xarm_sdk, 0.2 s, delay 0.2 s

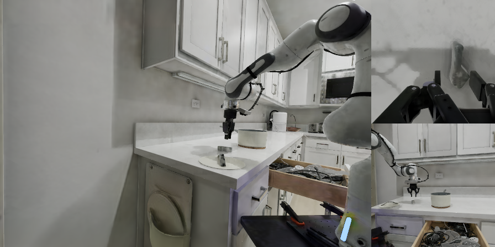R 516 225 86, 3 3 -100, -74 68 0, 41. Camera -343 581 192, 99 -11 -4, -11 -99 4
arm.set_servo_cartesian([515.7, 225.4, 85.7, -179.9, 2.4, -132.6])
arm.set_gripper_position(402)

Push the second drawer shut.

arm.set_servo_cartesian([493.8, 78.5, 88.6, -180.8, 8.5, -138.9])
arm.set_gripper_position(65)
